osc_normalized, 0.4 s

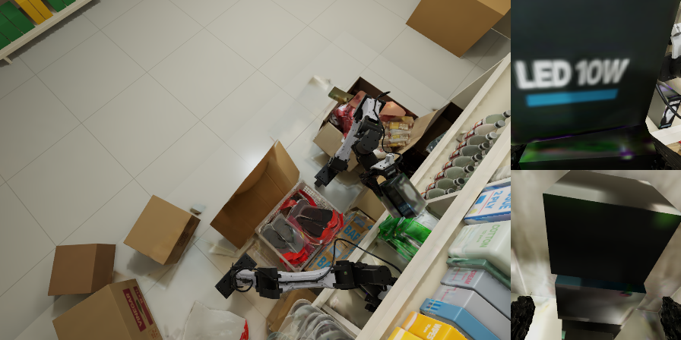R 462 -34 675, 97 1 -26, 5 -99 13, 93. L 187 244 760, 95 -29 -13, -30 -96 0, 60. Camera -10 -227 1640, -21 22 -95, 73 69 0

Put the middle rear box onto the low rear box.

[-0.527, -0.034, 0.039, 0.002, -0.009, 0.044, -1.00, 0.000, 0.000, 0.000, 0.000, 0.000, 0.000, -0.17]
